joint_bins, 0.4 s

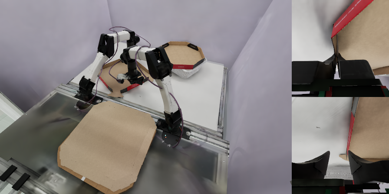R joints 61 120 100 -72 0 -90, 221 25 68, -1 -3 -100, 49 87 -3, 56. L joints -10 147 137 -79 -3 64, 480 258 22, 1 5 -100, -96 -27 -2, 6. Camera -439 -318 735, 61 26 -74, 40 -92 0

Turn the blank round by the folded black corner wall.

128 128 126 130 128 128 166 125 137 143 121 128 125 0
